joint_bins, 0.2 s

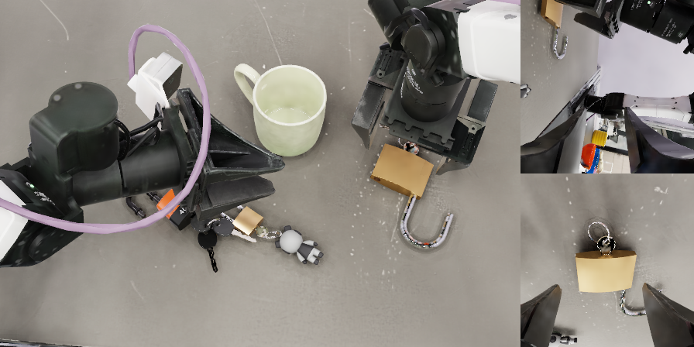R joints 29 103 68 -43 12 48, 301 -145 51, 25 -9 -96, -34 -94 -1, 85. L joints -38 77 17 47 27 -84, 202 19 151, 41 -88 -22, 10 -20 97, 41. Camera -114 -10 728, 48 5 -88, 8 -100 -1

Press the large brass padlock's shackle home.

128 130 127 130 127 128 238 128 128 128 128 128 128 113
